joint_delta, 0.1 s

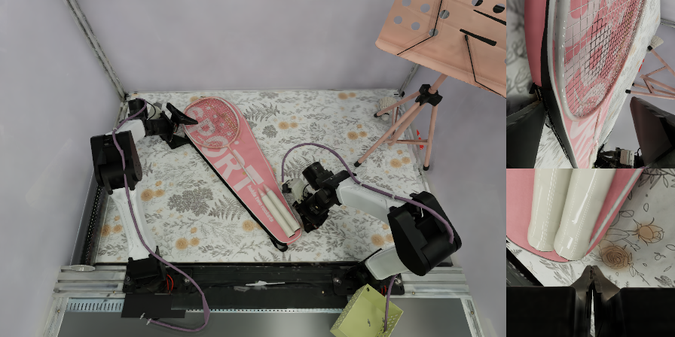R joints 31 85 43 -39 -23 -17, 157 -140 23, -7 41 -91, 75 -57 -32, 0. L joints 11 134 95 -17 50 -44, 524 264 45, 51 -67 -54, 35 -41 84, 86. Camera -175 -1 955, 51 3 -86, 1 -100 -3

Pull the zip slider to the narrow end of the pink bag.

L492481462526495491501
